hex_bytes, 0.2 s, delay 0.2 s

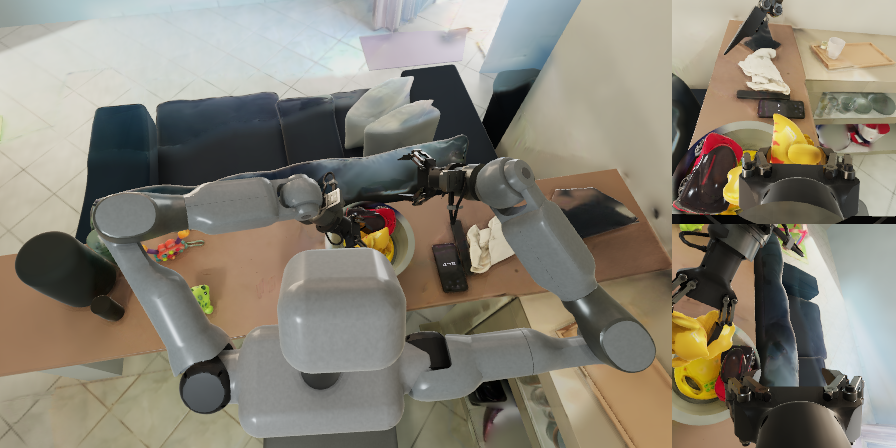R 166 826 566, -51 70 50, -5 -61 79, 89. L 113 962 435, 69 72 -7, 5 -14 -99, 68. Camera 1190, 0 89 46, 100 0 0

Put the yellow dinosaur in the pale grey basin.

8008008008008008000006417789CD8027D9816B37
